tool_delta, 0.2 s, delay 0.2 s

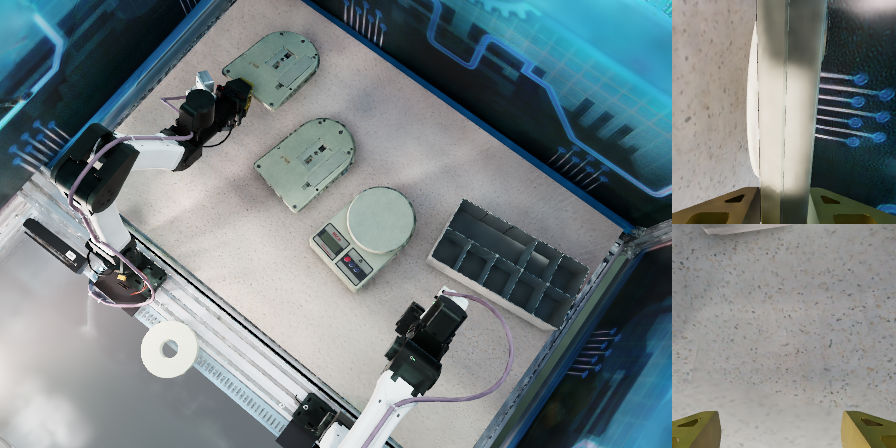R 181 1129 53, 25 91 32, 79 0 -62, 43. L -200 1193 585, 55 37 75, 22 -93 29, 16. Camera 1281, 0 98 22, 100 0 0

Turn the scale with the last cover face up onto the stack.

R500500500500500500501 L492550470488500507484
